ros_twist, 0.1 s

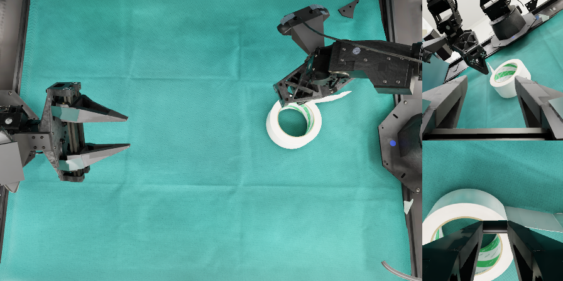R 100 -193 89, 13 0 -99, 39 -92 5, 21. L -32 142 243, 0 -100 0, -83 0 -56, 40. Camera -156 11 814, 20 -2 -98, 2 -100 2

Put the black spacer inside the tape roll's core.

right_twist: {linear: {x: -0.139, y: 0.001, z: -0.005}, angular: {x: -0.12, y: 0.40, z: 0.10}}
right_gripper: {position: 0.000}
left_twist: {linear: {x: 0.000, y: 0.000, z: 0.000}, angular: {x: 0.00, y: 0.00, z: 0.00}}
left_gripper: {position: 0.040}
